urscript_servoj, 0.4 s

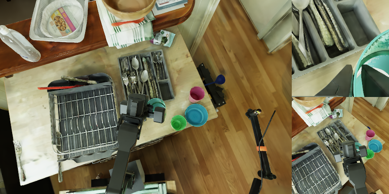R joints -31 71 65 -44 11 -6, 268 -202 214, 43 -49 -76, -54 -81 22, 5. Camera 62 -118 1086, 27 -10 -96, -33 -94 0
servoj([-0.5459, 1.2369, 1.1270, -0.7726, 0.1961, -0.1081])
rq_move(239)

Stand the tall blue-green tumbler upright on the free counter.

servoj([-0.5315, 1.2390, 1.1388, -0.7697, 0.1965, -0.1102])
rq_move(255)
